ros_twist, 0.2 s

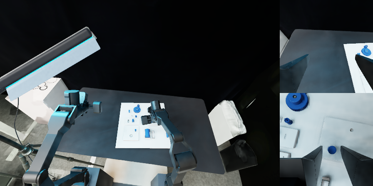R 400 -139 68, 43 12 -90, 27 -96 0, 33. L 352 253 287, 78 1 -63, 2 -100 0, 86. Camera -44 -67 861, 66 4 -75, 7 -100 1

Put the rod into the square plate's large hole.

right_twist: {linear: {x: 0.001, y: -0.003, z: -0.009}, angular: {x: 0.00, y: 0.00, z: 0.00}}
right_gripper: {position: 0.034}
left_twist: {linear: {x: 0.000, y: 0.000, z: 0.000}, angular: {x: 0.00, y: 0.00, z: 0.00}}
left_gripper: {position: 0.086}
